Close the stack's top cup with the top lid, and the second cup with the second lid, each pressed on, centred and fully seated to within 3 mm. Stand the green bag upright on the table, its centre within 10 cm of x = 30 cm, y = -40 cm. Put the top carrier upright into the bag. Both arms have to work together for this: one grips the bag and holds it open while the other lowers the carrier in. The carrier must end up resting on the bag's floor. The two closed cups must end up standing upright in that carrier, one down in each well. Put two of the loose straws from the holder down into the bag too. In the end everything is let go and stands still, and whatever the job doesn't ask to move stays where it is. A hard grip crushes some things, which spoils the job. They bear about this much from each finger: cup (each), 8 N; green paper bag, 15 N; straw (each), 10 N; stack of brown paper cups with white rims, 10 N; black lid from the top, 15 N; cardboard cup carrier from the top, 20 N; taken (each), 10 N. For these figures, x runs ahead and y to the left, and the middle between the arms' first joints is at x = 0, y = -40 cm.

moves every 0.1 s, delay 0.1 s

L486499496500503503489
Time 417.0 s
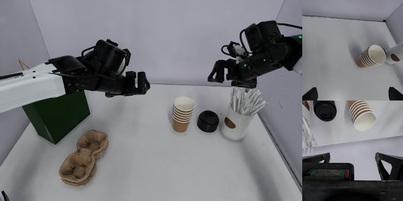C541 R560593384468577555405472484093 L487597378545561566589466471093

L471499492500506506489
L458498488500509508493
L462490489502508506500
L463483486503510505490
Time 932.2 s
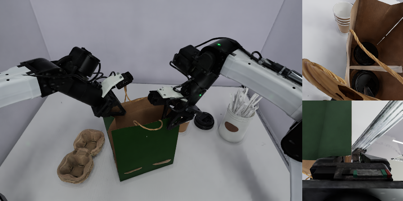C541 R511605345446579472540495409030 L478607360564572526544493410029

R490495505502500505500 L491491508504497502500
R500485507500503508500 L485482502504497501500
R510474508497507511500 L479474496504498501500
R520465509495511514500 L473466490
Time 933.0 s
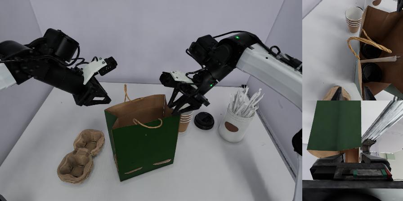C541 R515597353432571480528500404030 L466594360561572533548500412029

R502493491497500503500 L501504494497502500500
R503496491497500502500 L503502496498502499500
R503497491 L504501497498502498500
R503496492 L504501497
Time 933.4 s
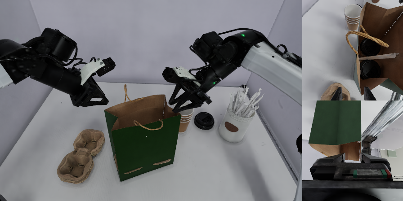C541 R515595352430569480527499404030 L465594359561573532547499412029

R502492494 L503501498
R501491496 L502501499
R501494498
hold
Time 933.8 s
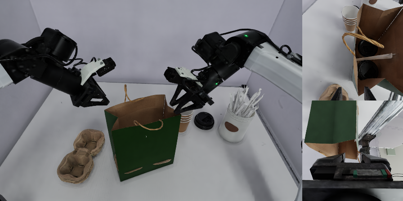C541 R516593350429567479527499404030 L466594358562572530546497411029

R500503501 L500502501
R500504502 L500502501
R500504502 L500502501
R500504501 L500502501
R499504501 L500502501
R499504501 L500502501
R500503501 L500502501
R500503502
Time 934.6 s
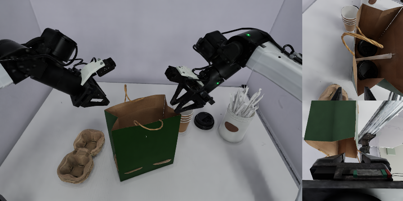C541 R516593350429567479528499404030 L466594358562572530546497411029

R500503501
R499503501
R499503501
R500503501
R500503502
R500503502
R512497501500507500521 L493498489504502495521
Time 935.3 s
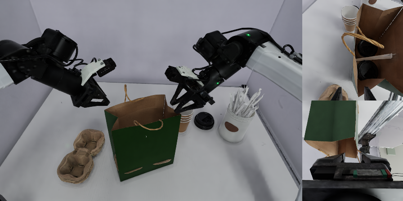C541 R516593350429567479528499404030 L466594358562572530546497411029

R524491501499514502521 L486495478507503490521
R524489501500513502514 L487493478507503490514
R529473502504516505522 L488478475511505486522
R526466504507516506522 L493473478513506485522
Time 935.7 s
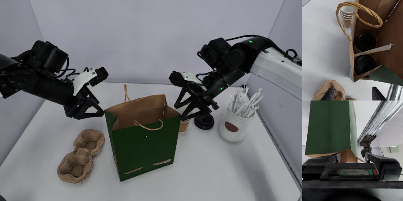C541 R520596350428567481519493402054 L462598353565569531546496411053

R527473502505516505515 L492484478511507486515
R520479503505513503500 L495488483508506490500
R517483504505512502521 L498485486508506491521
R515486504504511502521 L499487488507506492521
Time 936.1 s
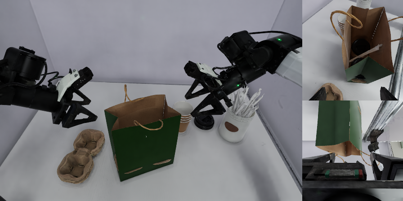C541 R527589350424564492507496400075 L459594347574558534544498410075

R516488504503511501514 L498491488506505493514
R517486505504510502500 L496491487506504493500
R515484504505509502500 L498489488507504494500
R515486503505508501500 L498489489507504494500
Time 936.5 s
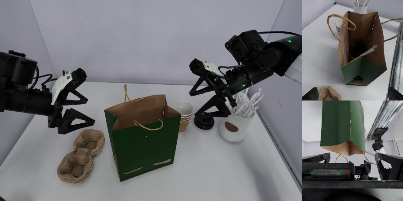C541 R530588350423563497500495400092 L458593344577553535542499409092

R514486502505508501500 L498490489506504494500
R514487502505508501500 L497492491505504495500
R511489502505507501500 L498493493504504496500
R509490503505505501500 L500493495504503497500
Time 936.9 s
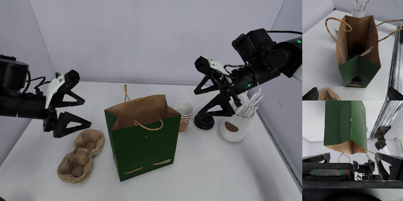C541 R532587350422563501495495400092 L456592342580548535540500409092

R507491503505504501500 L502494496503503498500
R506492504504503500500 L502495496503503499500
R506492503504503500500 L502495496503503499500
R506491502504503500500 L502495496503503499500
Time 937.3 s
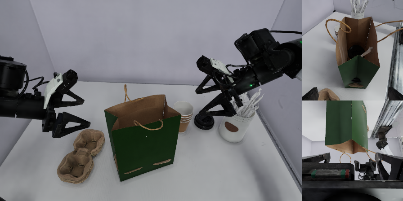C541 R533587350422563502493495400092 L456592342581547535540500408092

R505492502504503500500 L501495497503502499500
R504492501504502501500 L501496497
R502494501503501501500 L500498498
R500498501
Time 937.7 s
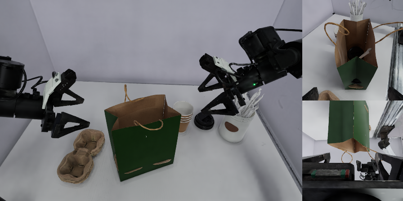C541 R534584350422562506491499400092 L456590341582545535538502408092

R499502502
R499503501
R499503501
R499503500
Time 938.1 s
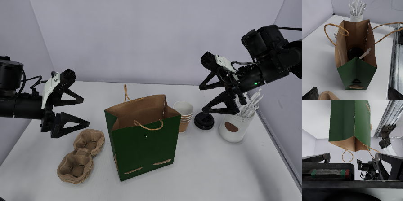C541 R534584351422562508490500400092 L456590341582545535538502408092

R499503500
R499503500
R499503500
R499503500
R499503500
R499502500
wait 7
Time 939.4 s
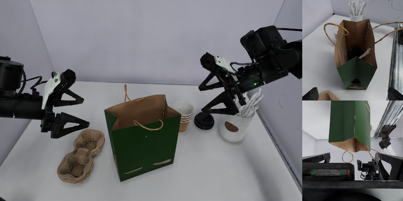C541 R534584351422562507490499400092 L456590341582545535538502408092

hold
hold
hold
hold
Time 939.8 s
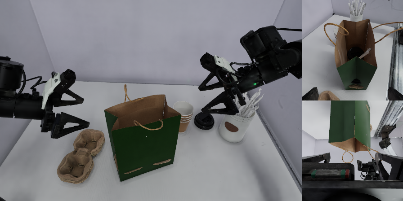C541 R534584351422562507490499400092 L456590341582545535538502408092

hold
hold
hold
hold
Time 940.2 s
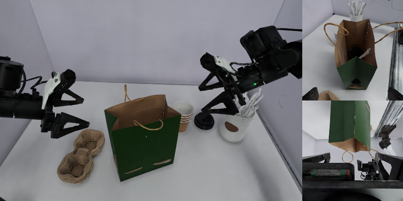C541 R534584351422562507490499400092 L456590341582545535538502408092

done
